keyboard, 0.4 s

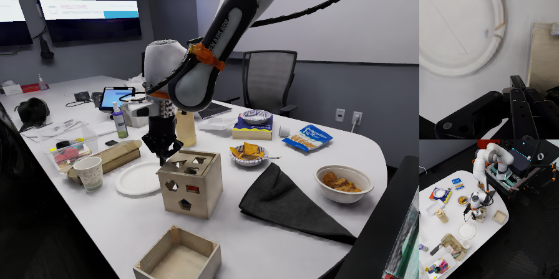R -173 355 628, -17 98 9, 92 19 -34, 0. Camera 483, -3 42 91, 100 8 0

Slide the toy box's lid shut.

> d8 s3
